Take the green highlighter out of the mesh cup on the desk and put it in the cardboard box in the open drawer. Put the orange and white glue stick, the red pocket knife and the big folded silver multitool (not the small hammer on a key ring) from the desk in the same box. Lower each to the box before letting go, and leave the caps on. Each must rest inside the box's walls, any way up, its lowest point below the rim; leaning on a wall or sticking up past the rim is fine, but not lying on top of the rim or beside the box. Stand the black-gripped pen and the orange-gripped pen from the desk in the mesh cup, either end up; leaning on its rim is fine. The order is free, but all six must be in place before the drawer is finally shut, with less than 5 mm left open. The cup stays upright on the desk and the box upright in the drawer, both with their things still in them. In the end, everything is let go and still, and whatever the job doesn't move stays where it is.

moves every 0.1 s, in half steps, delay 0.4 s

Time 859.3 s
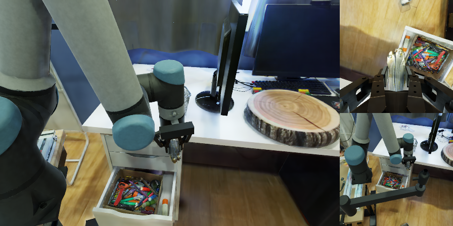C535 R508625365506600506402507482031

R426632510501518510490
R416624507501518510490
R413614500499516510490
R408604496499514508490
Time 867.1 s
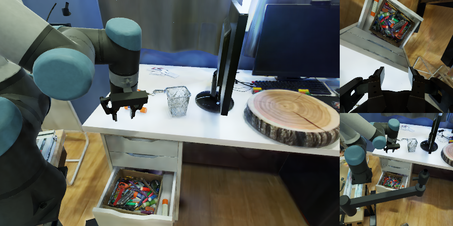C535 R466596376482595524408493460045

R505498507500498500500
R517490523502492500500
R538480548504484501500
R556474578504474501500
R566474610506468501500
R568482638506462501500
R564494664508460501500
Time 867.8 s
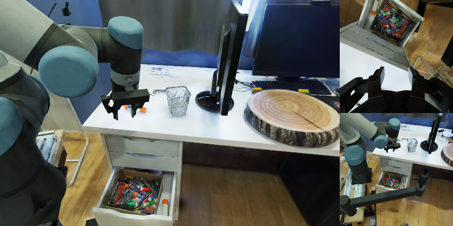C535 R467595378481595524410493458045

R553512689508456501500
R533530704510454503500
R510550711510454503500
R486566708507456505500
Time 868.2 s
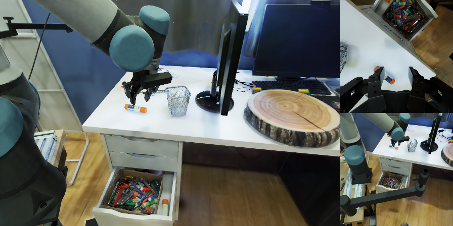C535 R479591399476594524420494440045

R465576695508460503500
R452580673506464503500
R446576642506470503500
R451562606504476503500
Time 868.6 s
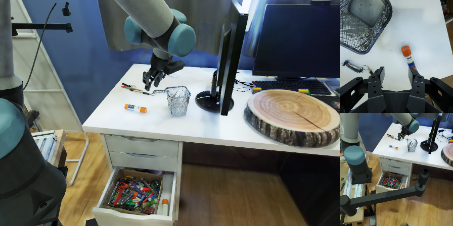C535 R484597435468592521440497420045

R465542566502484502500
R484520530500492500500
R495508507
hold
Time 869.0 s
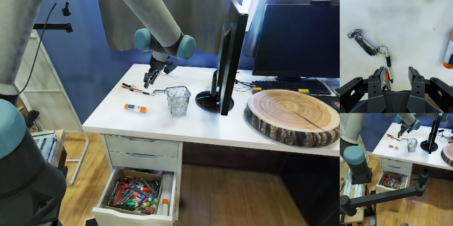C535 R476610464462591517458500409045

hold
hold
hold
R498510502500502500479
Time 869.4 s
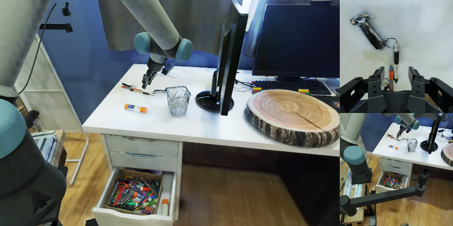C535 R473613470461591515463500407045

R498520502500502500479
R496530501500502500481
R496534501
R496536501
R498524500
R498518500
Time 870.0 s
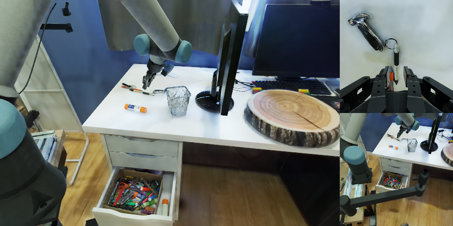C535 R473615470461591516462500407026

R498516498
R500516500
R500512498
R500508500
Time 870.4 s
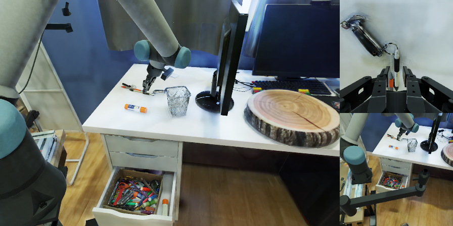C535 R473620471461591516462500407024

R500508498
R500506500
R500504500
R500504500500500502494
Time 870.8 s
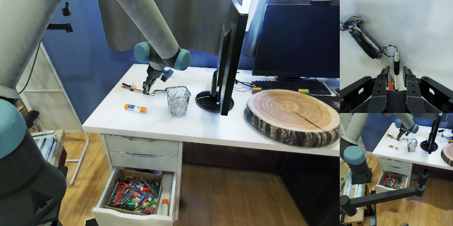C535 R472622471461591516462500407024

R500502500500500502494
R500502500500500500491
hold
R502500500500500500494
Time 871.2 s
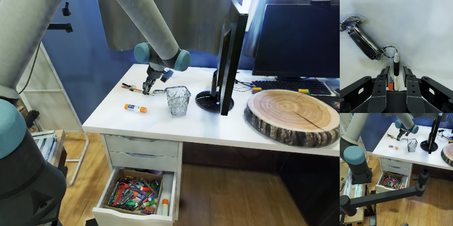C535 R472623471461591516462500407024

hold
R500498500500500500490
R500498500500500500493
R500498498500500500488
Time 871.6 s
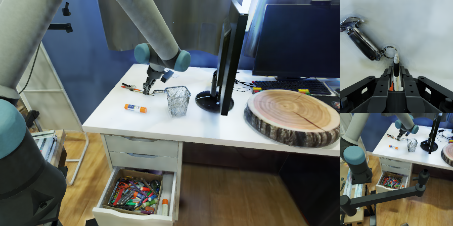C535 R472623471461591516462500407015

R500498498500500500490
R500498500500500500490
R500496500500500500490
R500488500
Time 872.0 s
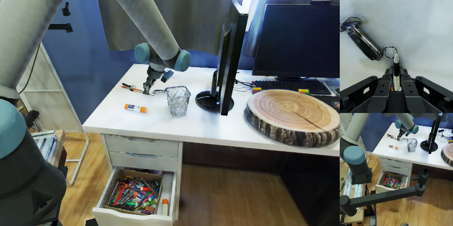C535 R472623471461591516462500407010

R500478500
R500470500
R502464502
R502462502
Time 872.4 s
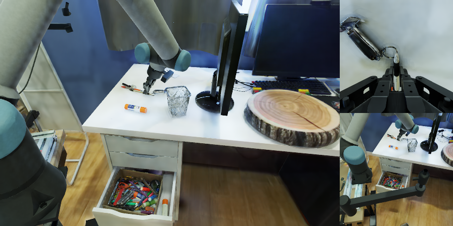C535 R472623470461591516462499407010

R502462502
R500464502
R502476502
R502486502
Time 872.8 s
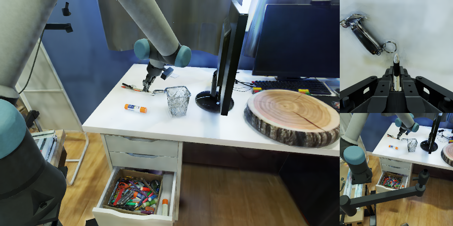C535 R472618470461591515462499407010

R502494502
R502494502
hold
hold
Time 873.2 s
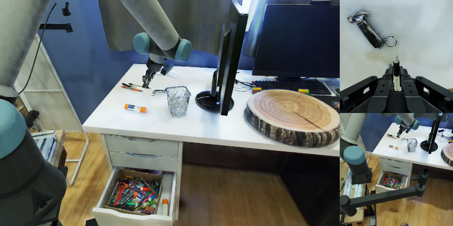C535 R472614470461591515462499407010

hold
hold
R513488494505498495490
R548456472515490478490
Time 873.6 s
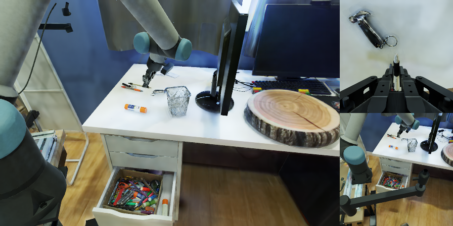C535 R472613471461591516462499407010

R597412442526482455490
R634370407531474434490
R646346379529472419490
R638336357524474412490
R615346354515480417490
R584372370507486430490
